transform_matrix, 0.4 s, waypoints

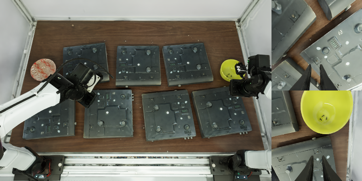R 305 -422 74, 24 -2 -97, -6 -100 0, 19. L 273 204 71, 19 -13 -97, -58 -81 0, 19. Camera -1 6 861, 36 0 -93, 0 -100 0
right matrix: 0.970 -0.063 0.237 0.305 -0.061 -0.998 -0.017 -0.422 0.237 0.002 -0.971 0.074; gripper: 0.019
left matrix: 0.790 -0.582 0.193 0.273 -0.566 -0.813 -0.135 0.204 0.235 -0.003 -0.972 0.071; gripper: 0.019

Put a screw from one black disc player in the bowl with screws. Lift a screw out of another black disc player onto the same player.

right matrix: 0.968 -0.064 0.241 0.305 -0.062 -0.998 -0.017 -0.422 0.241 0.001 -0.970 0.054; gripper: 0.018
left matrix: 0.790 -0.582 0.192 0.273 -0.566 -0.813 -0.132 0.202 0.233 -0.004 -0.972 0.054; gripper: 0.018
